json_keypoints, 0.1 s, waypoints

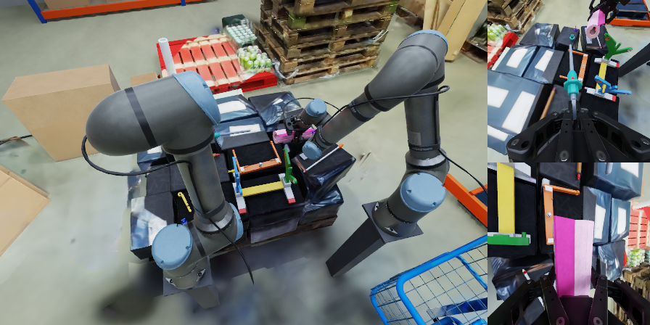R 556 -186 220, 41 10 -90, 91 5 42, 69. L 531 284 329, 18 -46 -87, -94 -34 -2, 9. Camera -264 245 1146, 59 -12 -79, -22 -98 -1
{"right": {"points": [506.4, -197.9, 329.0, 515.7, -188.4, 201.7, 596.5, -184.1, 239.2]}, "left": {"points": [509.4, 339.8, 433.5, 517.2, 279.5, 329.0, 544.7, 289.3, 329.5]}}

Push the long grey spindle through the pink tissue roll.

{"right": {"points": [506.1, -198.2, 329.3, 515.7, -188.7, 202.0, 596.2, -184.3, 239.4]}, "left": {"points": [505.7, 329.4, 424.3, 517.8, 272.5, 318.8, 537.4, 274.7, 321.8]}}
